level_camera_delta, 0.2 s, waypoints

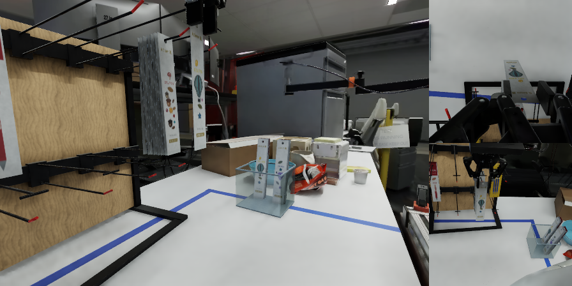R -13 -128 318, 0 100 -1, -47 -1 -88, 33. Camera 267, 0 13 99, 100 2 0

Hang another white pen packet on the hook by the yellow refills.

R485499508501499500468
